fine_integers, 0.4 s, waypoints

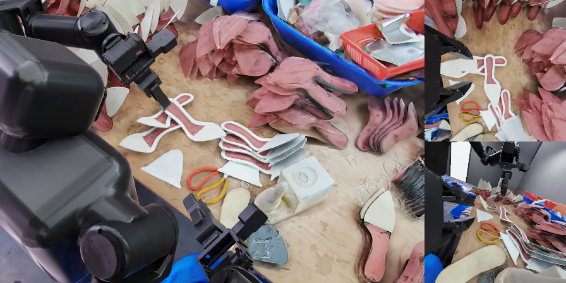R 215 -152 121, 40 83 -40, 27 -52 -81, 31. L 375 122 152, 25 -7 -97, -13 -99 4, 62. Camera -70 -452 1038, 41 35 -84, 64 -77 0
21541,-15167,12140,-20298,-412,-6049,3076,37534,12214,15185,30553,-1918,3889,6176

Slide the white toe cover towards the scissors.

15703,-7436,3092,-18432,427,-2470,3038,33418,3457,5498,31313,2857,615,6096
